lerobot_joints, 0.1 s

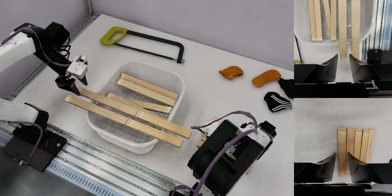R joints -21 78 35 -42 -36 -106, 226 -308 28, 27 55 -79, 96 -13 24, 38. L joints -3 59 53 -72 42 87, 176 210 167, 12 -67 -73, -99 0 -16, 41. Camera -300 -279 904, 56 28 -78, 44 -90 0
{"right_j1.pos": -20.7, "right_j2.pos": 77.5, "right_j3.pos": 34.5, "right_j4.pos": -41.8, "right_j5.pos": -36.5, "right_j6.pos": -105.8, "right_grip.pos": 43, "left_j1.pos": -2.8, "left_j2.pos": 58.9, "left_j3.pos": 53.0, "left_j4.pos": -72.2, "left_j5.pos": 42.0, "left_j6.pos": 86.7, "left_grip.pos": 46}

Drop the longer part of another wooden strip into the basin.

{"right_j1.pos": -20.3, "right_j2.pos": 73.1, "right_j3.pos": 46.8, "right_j4.pos": -59.9, "right_j5.pos": -35.6, "right_j6.pos": -105.9, "right_grip.pos": 42, "left_j1.pos": -2.9, "left_j2.pos": 60.0, "left_j3.pos": 53.1, "left_j4.pos": -72.1, "left_j5.pos": 41.9, "left_j6.pos": 86.8, "left_grip.pos": 46}
